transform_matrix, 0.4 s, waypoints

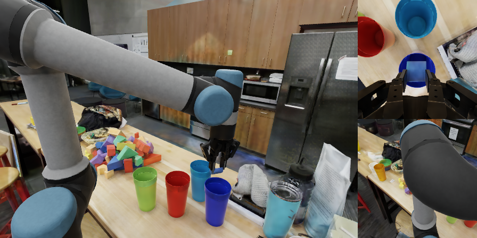R 380 -276 221, 0 2 -100, 73 -69 -1, 30. Camera -145 -393 562, 84 42 -33, 46 -89 2
matrix: 0.687 0.727 0.002 0.380 0.727 -0.687 0.022 -0.276 0.017 -0.014 -1.000 0.221; gripper: 0.030

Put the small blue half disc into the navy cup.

matrix: 0.711 0.703 0.002 0.372 0.703 -0.711 0.002 -0.286 0.003 0.000 -1.000 0.199; gripper: 0.000
